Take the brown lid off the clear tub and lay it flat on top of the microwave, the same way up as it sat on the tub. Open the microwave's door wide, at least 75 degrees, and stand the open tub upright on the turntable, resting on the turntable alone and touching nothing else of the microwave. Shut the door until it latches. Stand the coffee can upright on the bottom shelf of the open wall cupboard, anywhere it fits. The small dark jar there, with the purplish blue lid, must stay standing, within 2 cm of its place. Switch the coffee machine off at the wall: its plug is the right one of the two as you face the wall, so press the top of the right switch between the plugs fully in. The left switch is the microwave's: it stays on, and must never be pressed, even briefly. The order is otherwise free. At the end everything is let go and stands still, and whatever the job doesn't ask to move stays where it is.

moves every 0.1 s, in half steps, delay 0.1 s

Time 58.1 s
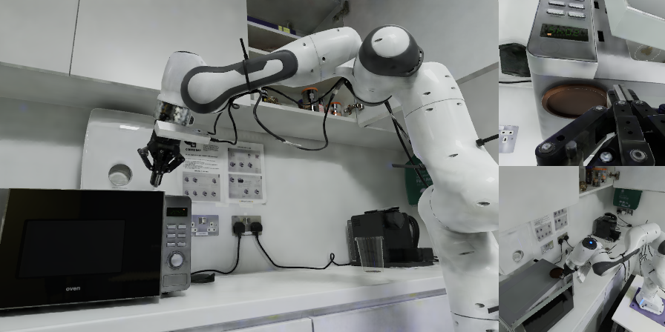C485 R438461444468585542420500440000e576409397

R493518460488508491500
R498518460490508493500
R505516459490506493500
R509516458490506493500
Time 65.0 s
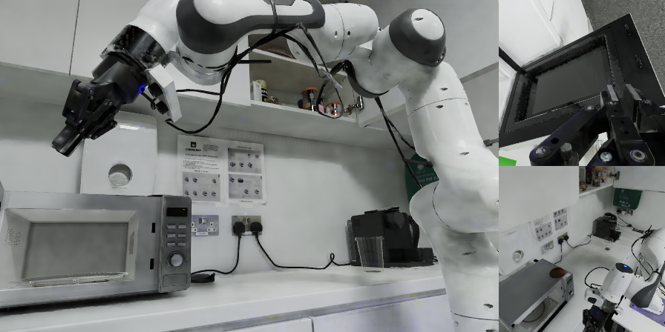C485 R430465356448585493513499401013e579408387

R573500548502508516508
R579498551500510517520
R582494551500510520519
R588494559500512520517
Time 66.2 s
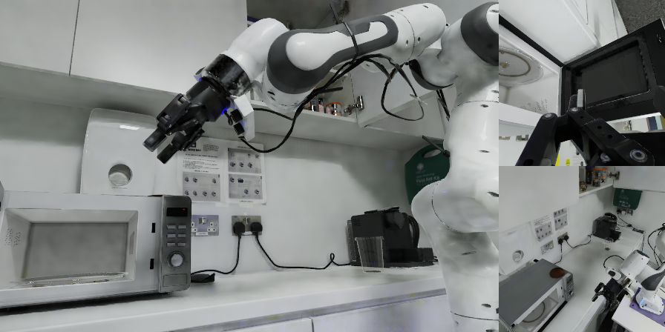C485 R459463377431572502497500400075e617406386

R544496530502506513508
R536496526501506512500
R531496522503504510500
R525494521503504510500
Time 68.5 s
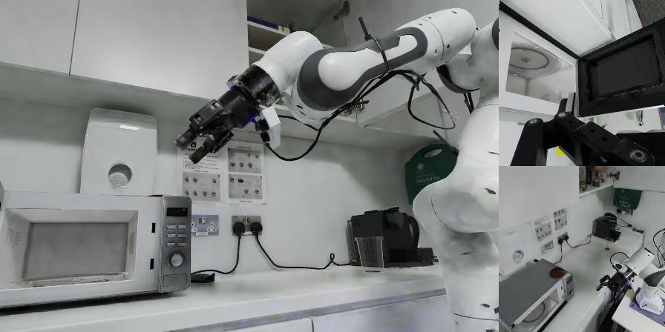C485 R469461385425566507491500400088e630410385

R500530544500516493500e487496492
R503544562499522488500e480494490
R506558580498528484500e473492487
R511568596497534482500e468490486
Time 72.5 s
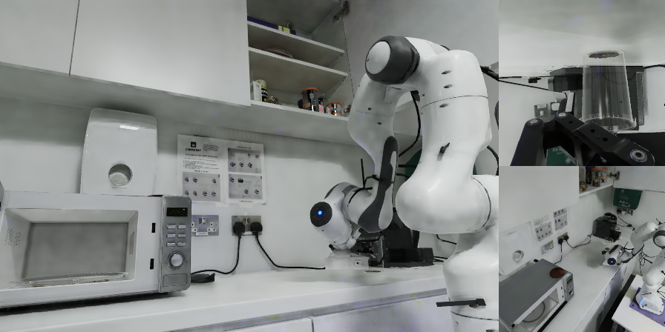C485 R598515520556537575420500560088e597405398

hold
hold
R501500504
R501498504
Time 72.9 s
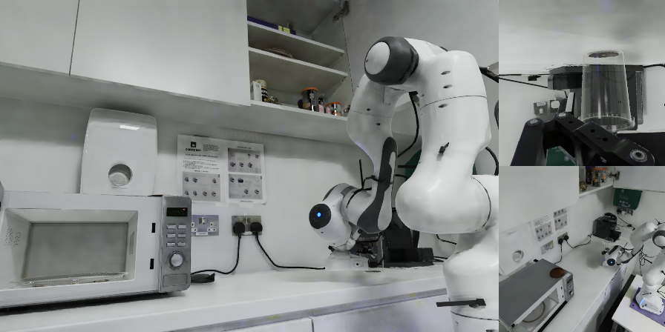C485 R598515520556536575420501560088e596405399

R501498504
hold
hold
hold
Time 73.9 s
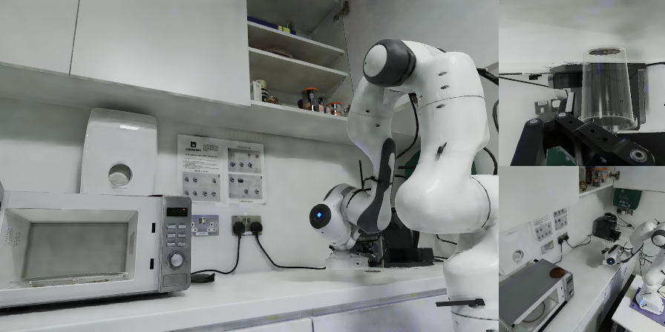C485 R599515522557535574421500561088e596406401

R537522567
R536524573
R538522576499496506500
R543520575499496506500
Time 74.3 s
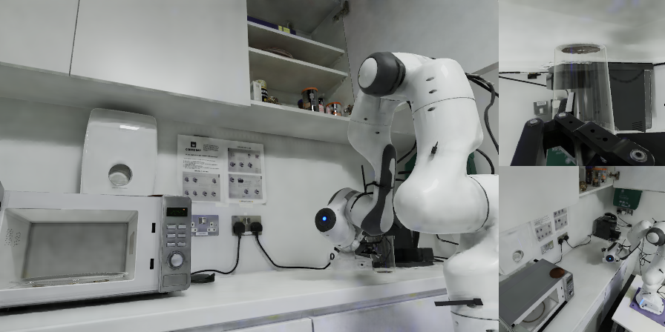C485 R607516532558534574421501562088e597407410

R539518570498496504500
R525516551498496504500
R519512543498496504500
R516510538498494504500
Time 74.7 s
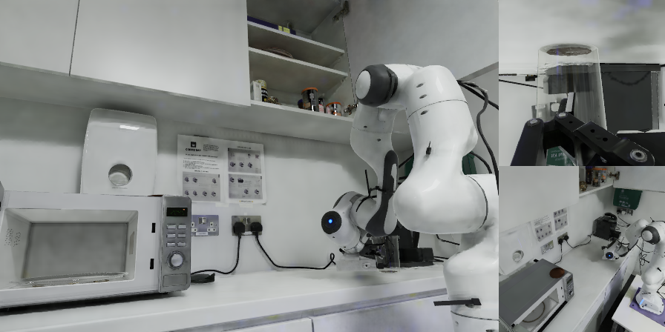C485 R613517541559535573422501562088e598409417

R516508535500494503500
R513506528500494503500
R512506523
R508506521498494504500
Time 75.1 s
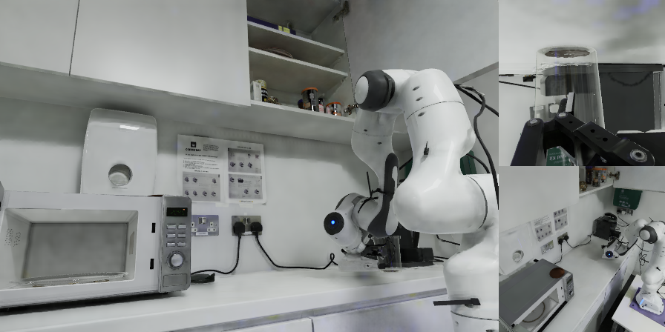C485 R616518545558535573422501562088e599410421

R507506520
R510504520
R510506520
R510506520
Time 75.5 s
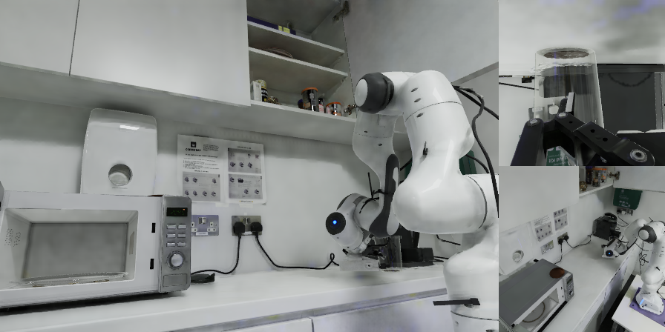C485 R618518548558535574421500562088e599411422

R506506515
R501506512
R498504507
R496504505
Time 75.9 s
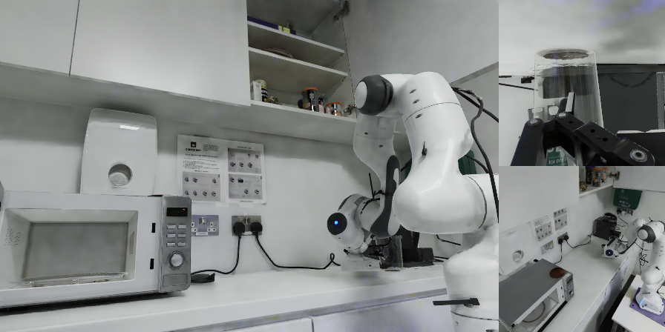C485 R620519549558535573421500562088e600411423

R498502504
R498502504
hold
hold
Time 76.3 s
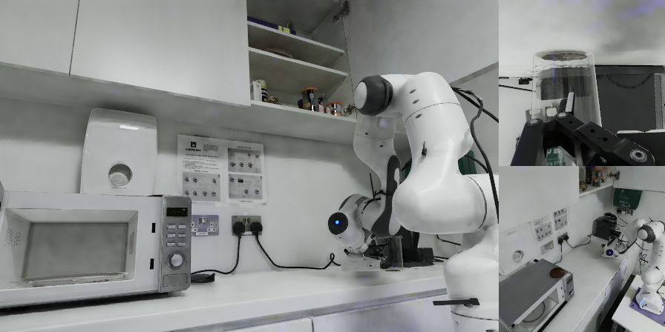C485 R619519550557536574421500561088e600412424

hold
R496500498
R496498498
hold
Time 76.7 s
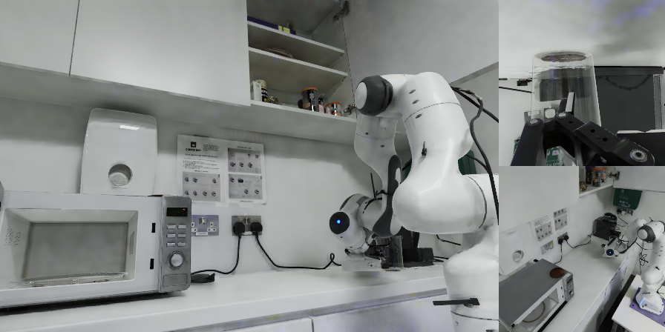C485 R620519550556537575420500560088e600412424

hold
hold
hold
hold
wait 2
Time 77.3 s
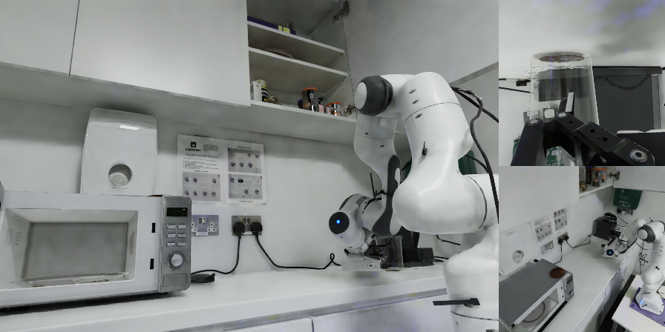C485 R619519550556536575420500560088e600411423

R514498472
R529498444
R531498440
R549494442
R566490452
R569490482
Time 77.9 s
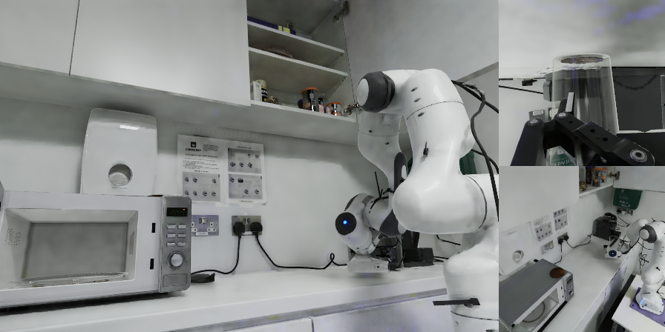C485 R624520545556536575420500560088e601410420

R563494508
R541496515
R528500529
R525504534
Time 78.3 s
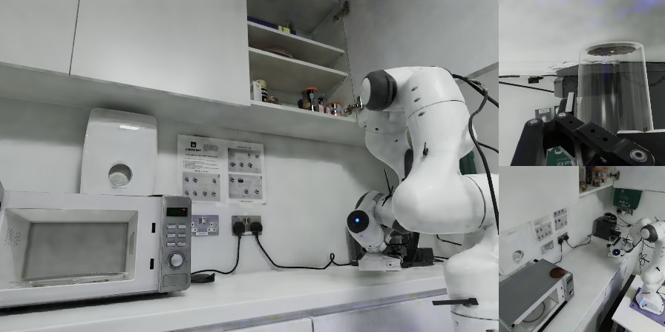C485 R633518544556535575420500560088e603410419

R526510538
R522512531
R521514529
R517514527
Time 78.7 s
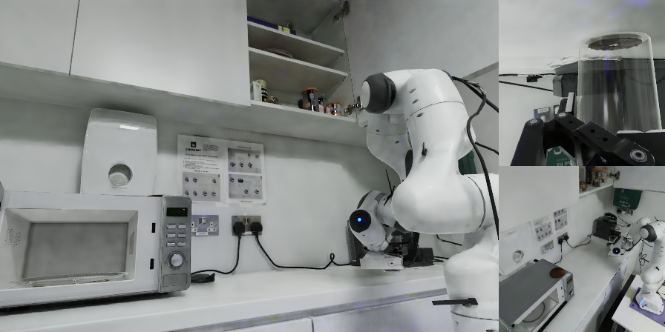C485 R635517547556535575420500560088e603410421

R517512527
R517512527
R519510526
R519510526
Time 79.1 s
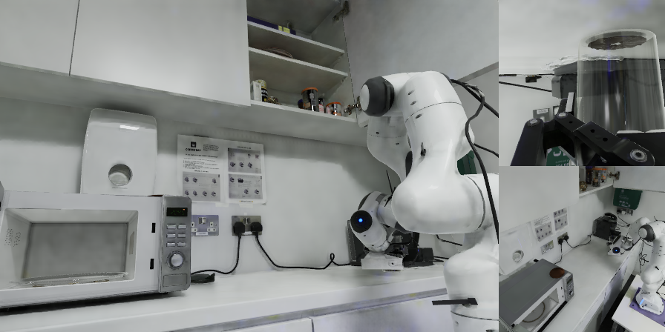C485 R637518550556535575420500560088e604411423

R517510523
R513512518
R508512514
R505510511
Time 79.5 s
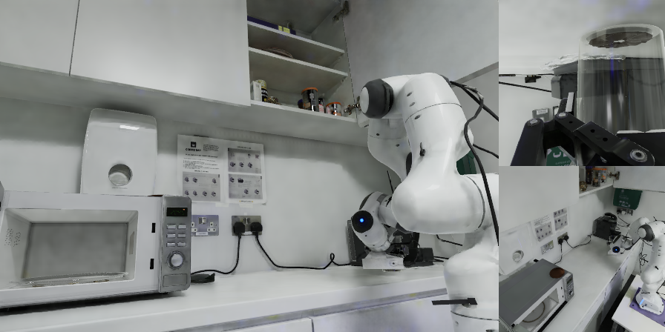C485 R639518552556535575420500560088e604412424

R504510509
R504508509
R505508506
R502506506
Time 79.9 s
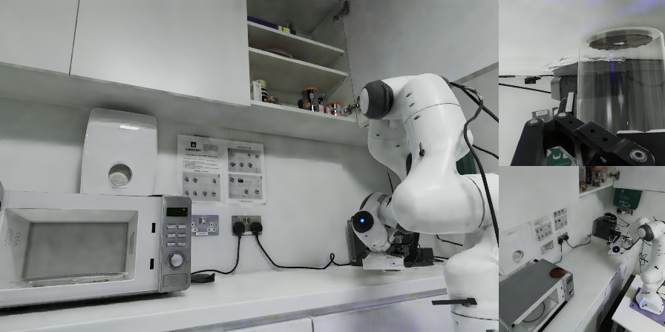C485 R639518552556536575420500560088e605412425

R498504504
R497502502
hold
hold
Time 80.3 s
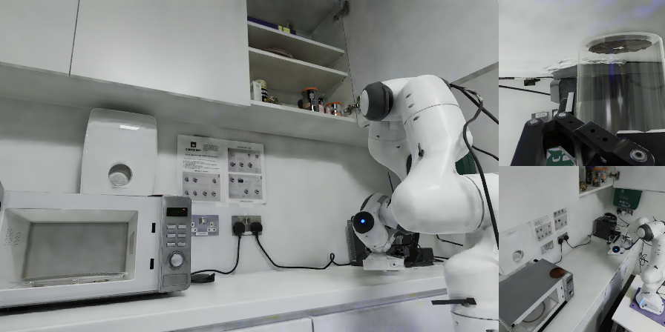C485 R640519553556536575420500560088e605413426

hold
hold
R500498497502502499460
R500498497502502499460
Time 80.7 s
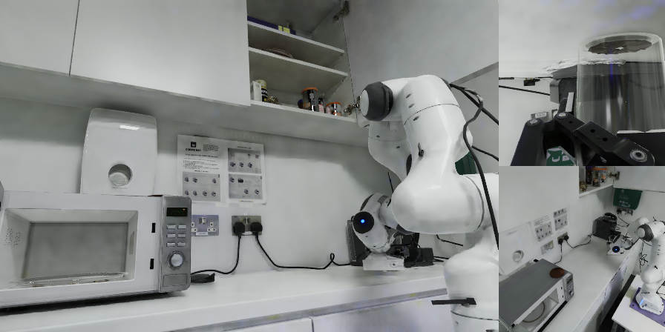C485 R639519553556536575420500560086e605413426

R500498497502502499460
R500498497502502499460
R500498497502502499460
R500498497502502499460
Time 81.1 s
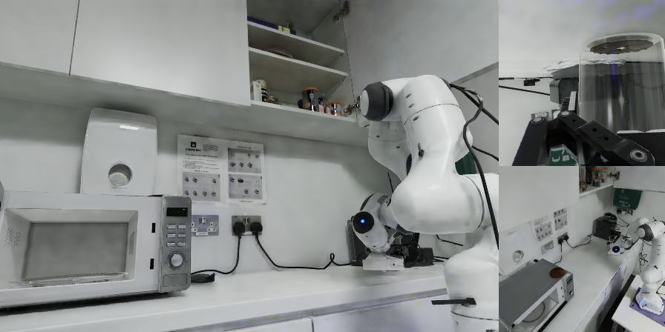C485 R639519553556536575420500560083e605413426

hold
hold
hold
hold
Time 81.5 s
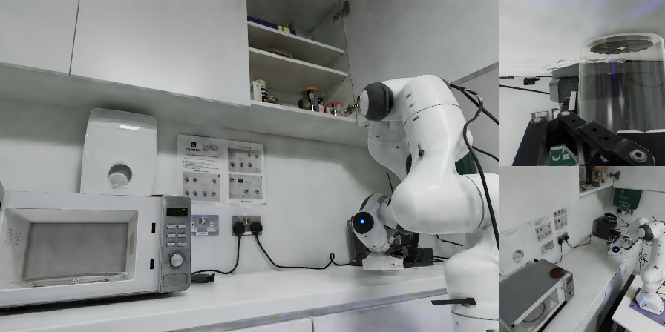C485 R639519553556536575420499560083e605413426

R501474484
R501448474
R500424456
R499410438
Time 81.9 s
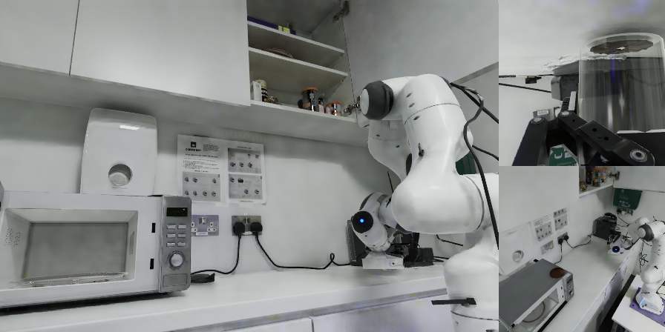C485 R640517553557535575421499561083e605412424

R500430443
R501454454494496499490
R502478469493496500490
R503494480493498500490
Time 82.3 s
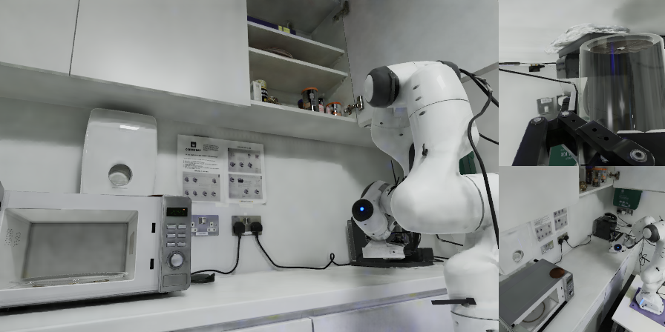C485 R639507547557533575421498561083e604408415

R502498486493498500490
R503498490493498500490
R501496492494498502490
R501494494
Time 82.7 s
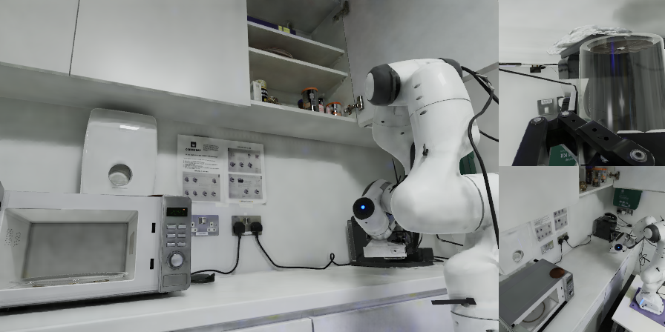C485 R640507546557535575421500561083e604408413

R500494497
hold
hold
hold
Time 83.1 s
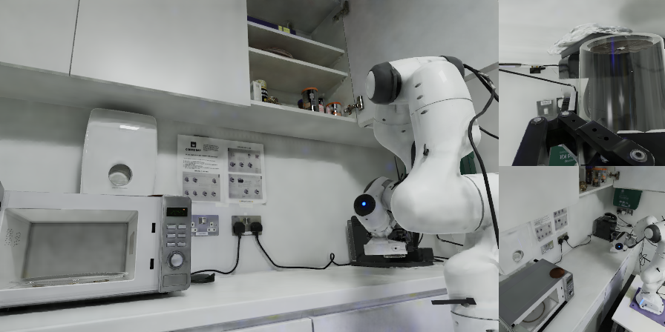C485 R640506545556536575420500560083e604408412

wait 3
R492500503e498500501
R466500508502496499490e494500499
R425496513502490499490e488500497
R373492516503482498490e481498494
R323486516504476499490e473496487
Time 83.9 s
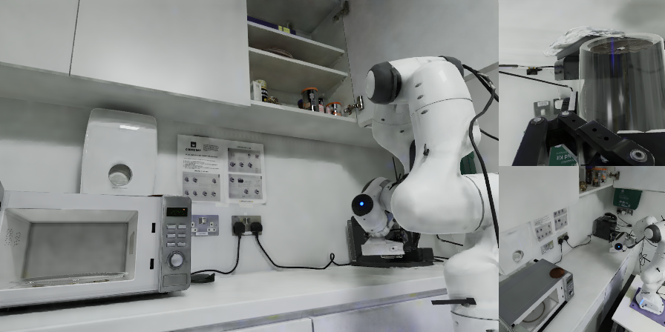C485 R637506546555536575419500559083e604408412

R284480507506472498490e469496481
R256476493508468497490e467494472
R234472472509466496490e468494466
R217472445509464496490e469494461
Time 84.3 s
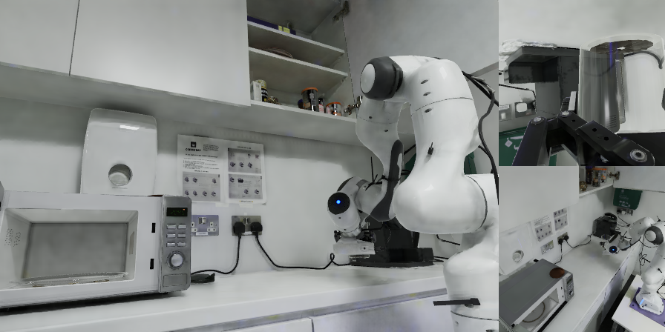C485 R601505548540537584410498544083e599407410

R303478451508474497490e482494469
R300478431508472497490e487494465
R288478407508470497490e490494463
R251476370506464498490e491494457
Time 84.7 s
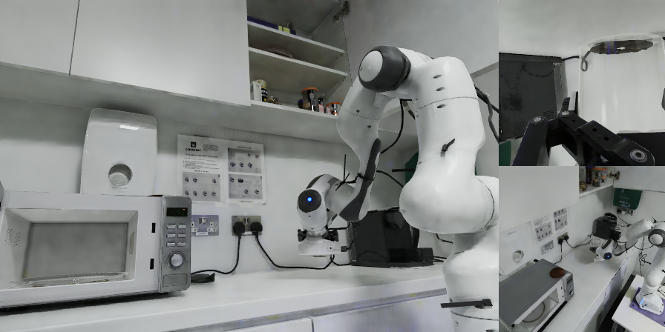C485 R563503539524536590404497527083e595406405

R314478396506472498490e495496466
R317478372506470498490e500496463
R322482348505468496490e506496464
R303482309505462496490e509496461
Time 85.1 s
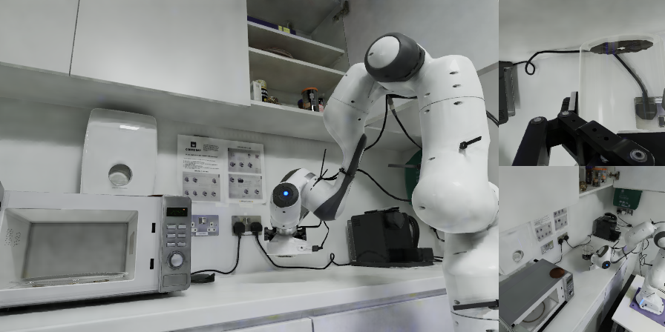C485 R528502520506536593400496508083e593406400

R360482352506474498490e509496471
R373482337506472498490e513496471
R385484326505470496490e517496473
R383486296505466496490e522496472
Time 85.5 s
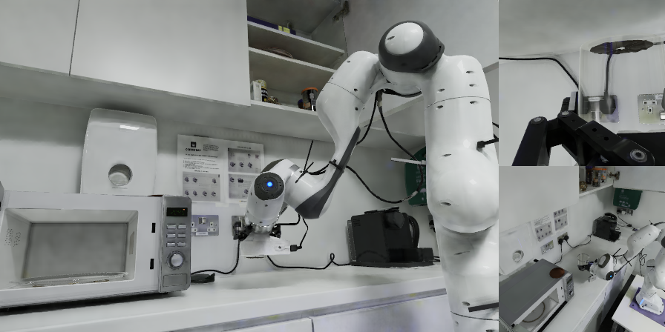C485 R502501494489536593401496489083e594405395

R390484278505466496490e524498475
R412484282505468496490e526498478
R437486303505470496490e527498483
R459486332505474496490e526498488
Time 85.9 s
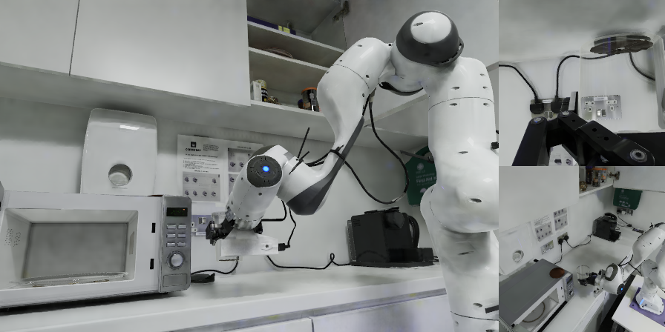C485 R484500460471537588405497470083e596405392

R477486363506480498490e524498492
R490486398506486498490e519500496
R497486435506492498490e513500498
R502488469507496500490e509500498
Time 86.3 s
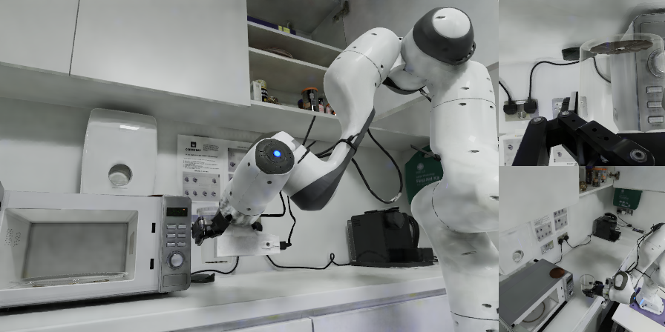C485 R478500438461538584409499459083e599405391

R505488489507500500490
R506488498507502500490
R504488499506502501490
R504486499506502501490
R504488499506502501490
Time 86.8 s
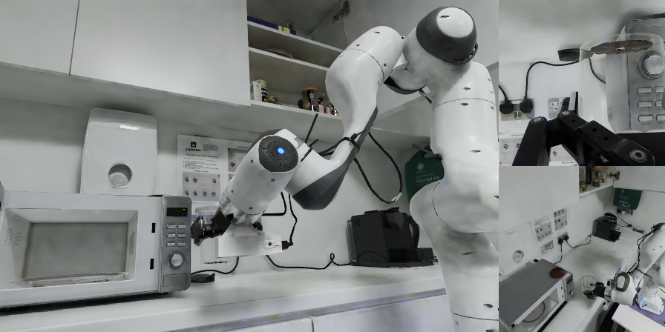C485 R478500436460538583410499457083e599405390

R503488498
R502492496
R500496497
hold
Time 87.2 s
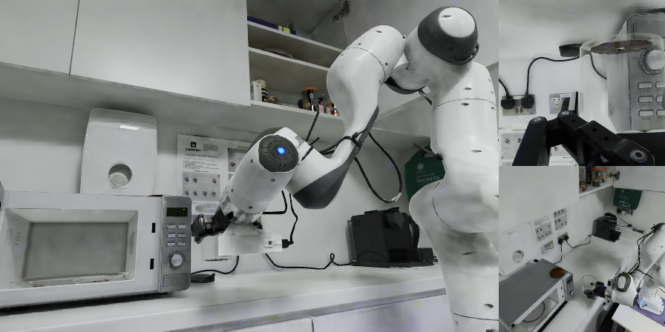C485 R479499435461536584409500458083e600405390

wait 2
R471502491500496500490
R443504480500494500490
R414506471500490500490
R421508476500492500490
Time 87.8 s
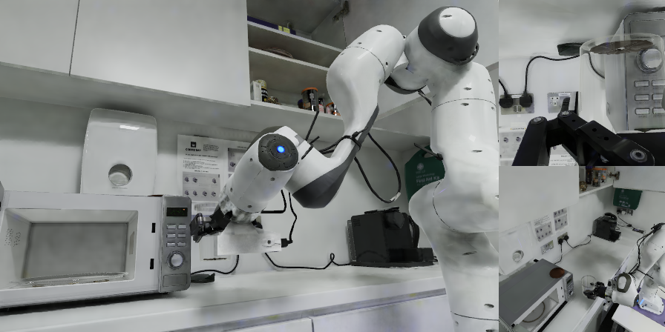C485 R477498434460536584410500457083e599405390

R408514476500490500490
R398518476500488500490
R384516471500486500490
R403516477500488500490
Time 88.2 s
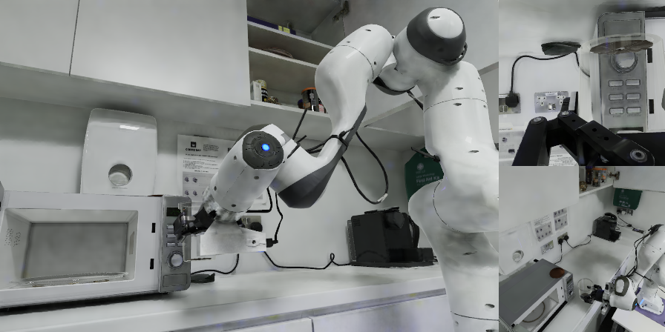C485 R468498430457535583411500454083e592406390

R398518476499488498490
R394520474499486498490
R380518469498484501490
R401518476498486501490
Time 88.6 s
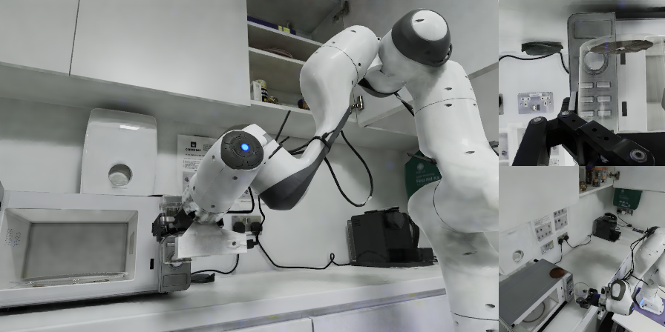C485 R457498426454535581413500450083e584407389

R398520476498486501490
R394522474499486498490
R382520468499484498490
R402520475499488498490
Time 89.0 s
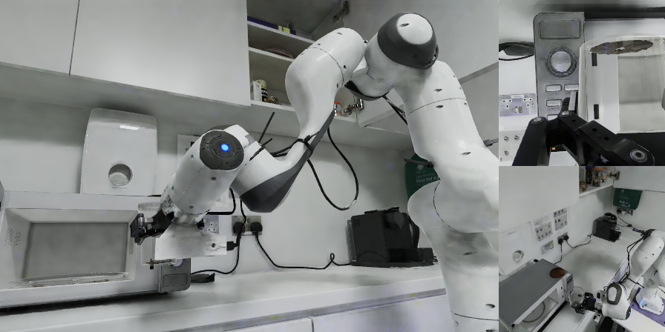C485 R448498423450535579415500447083e577409389

R397522481498488501490
R389524484498486501490
R386522487498486501490
R379522497499486498490
